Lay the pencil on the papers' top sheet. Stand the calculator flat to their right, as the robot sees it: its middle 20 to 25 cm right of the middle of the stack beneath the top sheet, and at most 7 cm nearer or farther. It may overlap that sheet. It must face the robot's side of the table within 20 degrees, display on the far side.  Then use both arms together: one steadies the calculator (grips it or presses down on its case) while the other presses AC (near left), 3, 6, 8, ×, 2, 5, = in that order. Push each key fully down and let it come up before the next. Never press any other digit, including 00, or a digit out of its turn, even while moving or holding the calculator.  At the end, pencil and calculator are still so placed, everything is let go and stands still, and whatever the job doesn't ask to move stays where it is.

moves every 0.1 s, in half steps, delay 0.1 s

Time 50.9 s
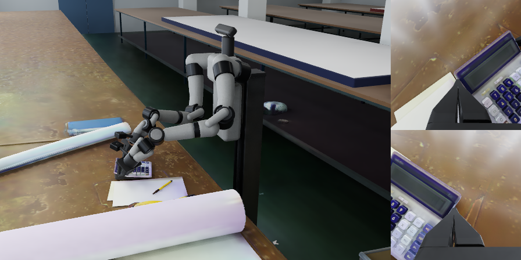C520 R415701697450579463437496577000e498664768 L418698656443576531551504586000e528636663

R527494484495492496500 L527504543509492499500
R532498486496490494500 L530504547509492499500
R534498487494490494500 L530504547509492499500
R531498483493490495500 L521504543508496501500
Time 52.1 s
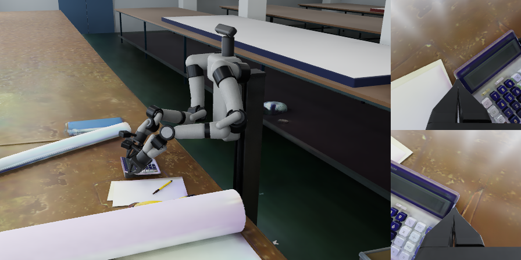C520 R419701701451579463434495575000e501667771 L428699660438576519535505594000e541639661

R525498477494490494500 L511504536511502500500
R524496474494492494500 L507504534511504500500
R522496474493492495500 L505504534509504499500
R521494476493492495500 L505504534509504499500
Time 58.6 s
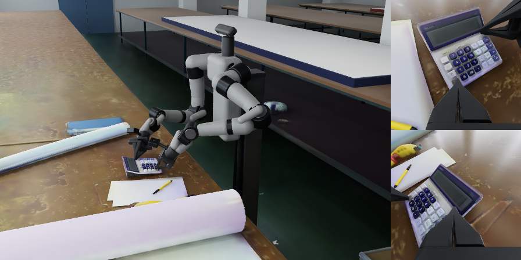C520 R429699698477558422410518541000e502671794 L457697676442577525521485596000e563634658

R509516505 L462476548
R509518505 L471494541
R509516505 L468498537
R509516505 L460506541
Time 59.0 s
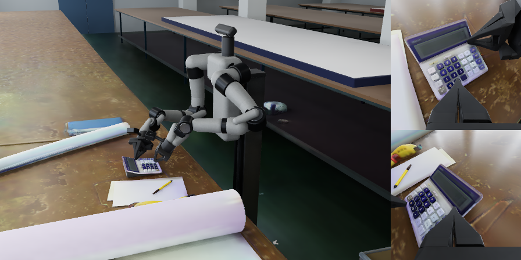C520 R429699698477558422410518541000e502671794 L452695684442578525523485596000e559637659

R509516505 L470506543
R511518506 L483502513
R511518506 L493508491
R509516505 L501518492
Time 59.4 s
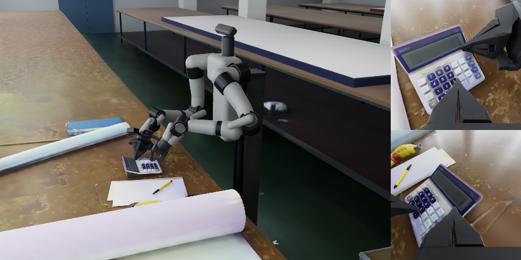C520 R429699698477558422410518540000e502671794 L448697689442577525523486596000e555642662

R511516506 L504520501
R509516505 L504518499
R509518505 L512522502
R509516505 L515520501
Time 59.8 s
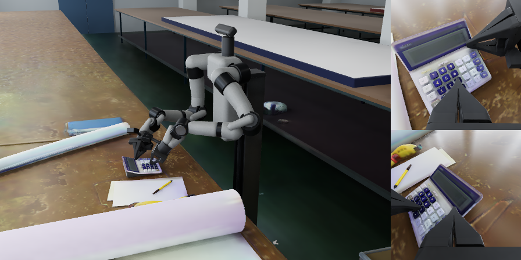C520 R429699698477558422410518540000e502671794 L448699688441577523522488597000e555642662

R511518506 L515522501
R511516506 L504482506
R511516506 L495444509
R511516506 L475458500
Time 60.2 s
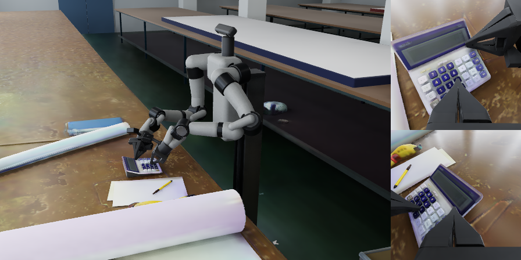C520 R429699698477558422410518540000e502671794 L449699689442578525522485596000e555642662

R511516506 L449484482
R511518506 L470516489
R511518506 L494518506
R511516506 L502516505
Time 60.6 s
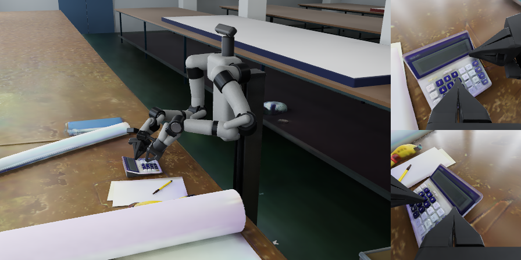C520 R429699698477558422410518540000e502671794 L443696687442578523522487597000e551642662

R511516506 L504520501
R511518506 L508524501
R511516506 L513524500
R511516506 L513520500
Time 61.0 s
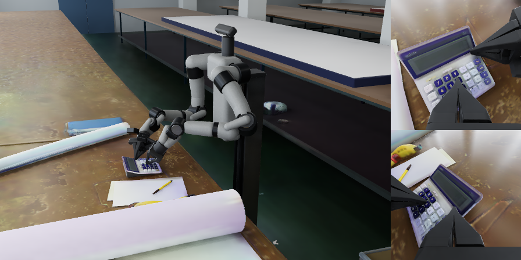C520 R429699698477558422410518540000e502671794 L444699687441577524522487597000e551643663

R511516506 L515522501
R511516506 L505486504
R511518506 L495450509
R511516506 L483462488
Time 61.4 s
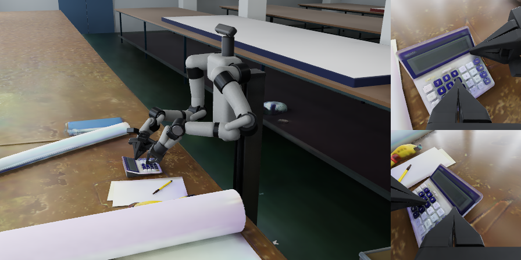C520 R429699698477558422410518540000e502671794 L445698687442578525522486596000e551643663

R511516506 L468480463
R511516506 L477504458
R511516506 L486502478
R511516506 L487500493
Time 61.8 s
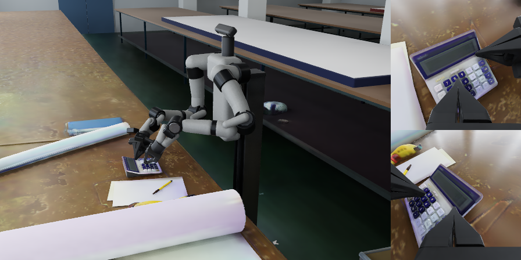C520 R429699698477558422410518540000e502671794 L442696682443579524522486597000e549641661

R511518506 L491508501
R511516506 L497516501
R511516506 L501514503
R511518506 L501510503
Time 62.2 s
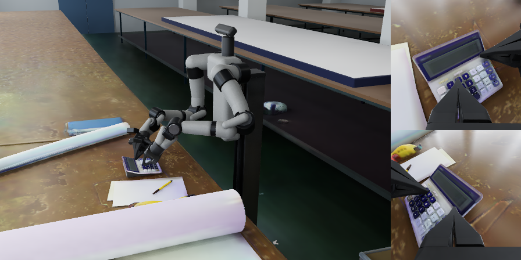C520 R429699698477558422410518540000e502671794 L441698681442578523522487597000e549641662

R511518506 L505514504
R511516506 L509518503
R511516506 L511518500
R511516506 L509516503
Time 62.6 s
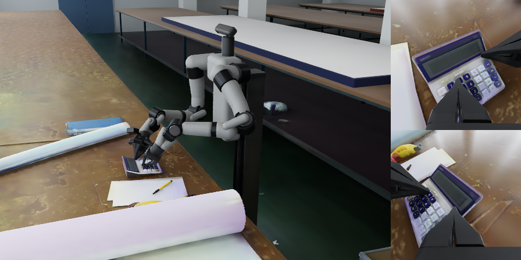C520 R429699698477558422410518540000e502671794 L441699681441577524522487597000e549641662

R511516506 L509516503
R511516506 L509514503
R511516506 L509516503
R511516506 L509516503
R511516506 L509514503
R511518506 L509514503
R511518506 L509514503
R511516506 L509514503
R511518506 L502484507
R511518506 L497452509
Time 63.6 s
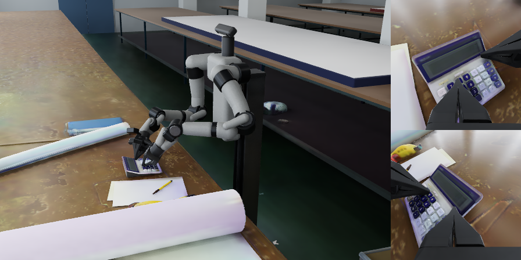C520 R429699698477558422410518540000e502671794 L441699681441577524522487597000e549641662

R511516506 L498464535
R511516506 L496482554
R511518506 L506506572
R511516506 L512514563505502498500
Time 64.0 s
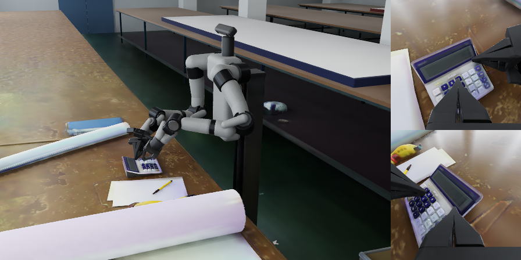C520 R429699698477558422410518540000e502671794 L441694687441577522522489597000e548642662

R511516506 L505512529
R511516506 L502514505
R511518506 L503518503e504518514
R511516506 L506524502e507520515
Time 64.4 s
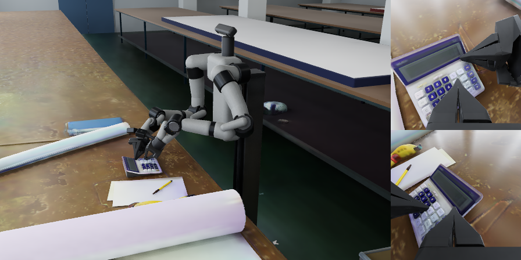C520 R429699698477558422410518540000e502671794 L442697693442578524523487597000e548646665

R511518506 L509522503
R511518506 L511520493
R511516506 L513520494
R511516506 L513522494
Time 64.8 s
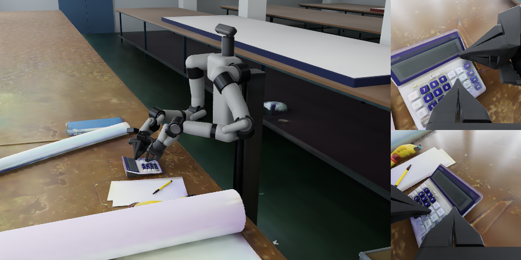C520 R429699698477558422410518540000e502671794 L442699693441576526523486596000e550648666

R511516506 L501486496
R511518506 L493450502
R511516506 L509460480
R511516506 L522482457
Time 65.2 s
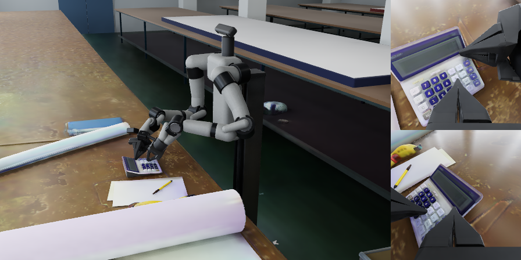C520 R429699698477558422410518540000e502671794 L443694693442577525522486596000e551646665

R511516506 L546514440e553472481
R511516506 L544524467e539484490
R509516505 L518518496
R509516505 L502512507
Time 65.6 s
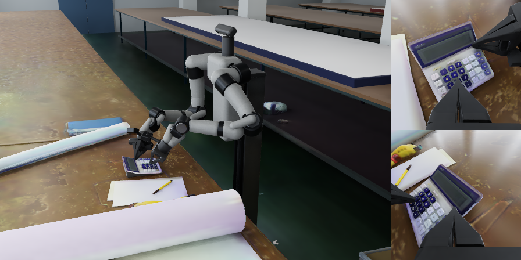C520 R429699698477558422410518540000e502671794 L449696683442578523521487597000e556643663

R509516505 L504518506
R509516505 L506520502
R509516505 L511524500
R509516505 L513524498
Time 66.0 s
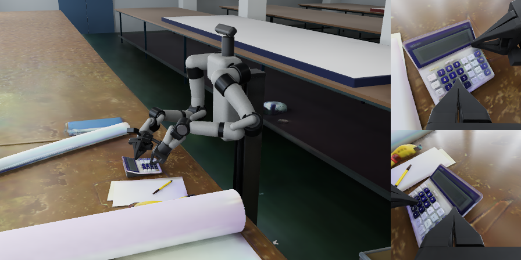C520 R429699698477558422410518540000e502671794 L449699684441577524522487597000e557643663

R509516505 L514522496e506488494
R509516505 L517520495e506486494
R508516507 L507482498
R509516505 L495444502500500494500
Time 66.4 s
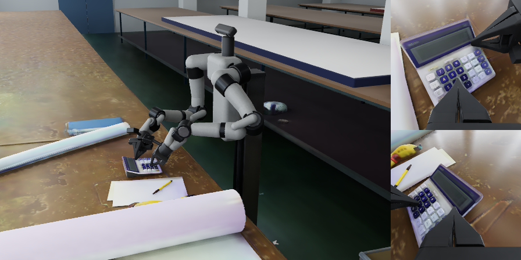C520 R429699698477558422410518540000e502671794 L450699685440576525523486596000e557642662

R509516505 L473460497
R509516505 L446484485
R509516505 L468516493
R509516505 L492516506
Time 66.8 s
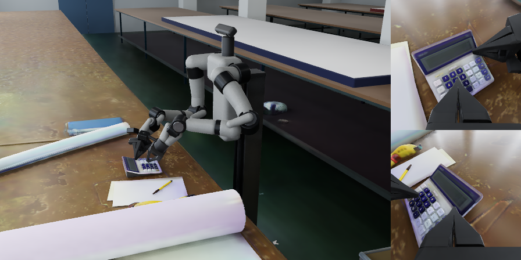C520 R429699698477558422410518540000e502671794 L445696683442578524522487597000e553641661

R509516505 L501516503
R508516507 L504518499
R508516507 L506520500
R509516505 L513524500
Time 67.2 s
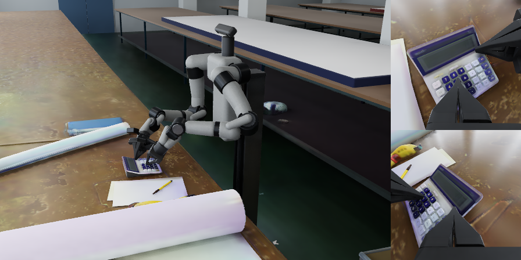C520 R429699698477558422410518540000e502671794 L445698683442577524523487597000e553642662

R509516505 L515522501
R509516505 L515522501
R509516505 L505486504
R509516505 L495450509
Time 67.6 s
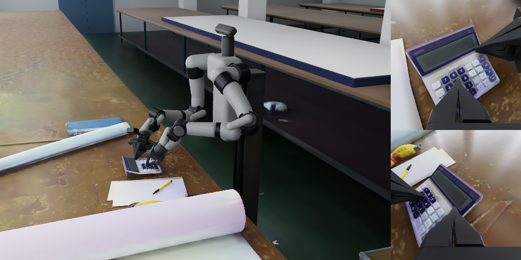C520 R429699698477558422410518540000e502671794 L445699683441577525523486596000e553642662

R509516505 L500456536
R509516505 L502470556
R509516505 L511494555
R508516507 L519516555
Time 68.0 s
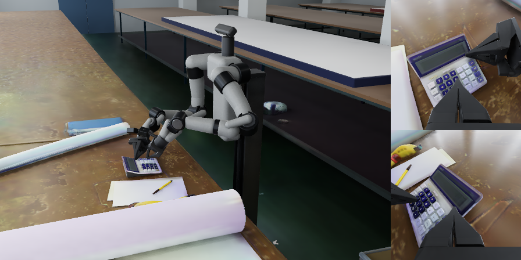C520 R429699698477558422410518540000e502671794 L445692689441577524523488597000e552643663

R508516507 L516518550
R509516505 L515518554
R509516505 L512514538
R509516505 L505506521
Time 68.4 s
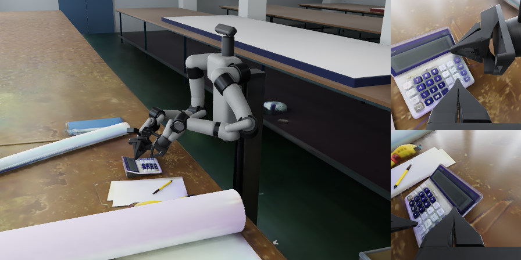C520 R429699698477558422410518540000e502671794 L448696699442577525522486596000e553648666

R509516505 L502510507
R509516505 L502516501e505518517
R509516505 L503518503e509520518
R509516505 L507520505
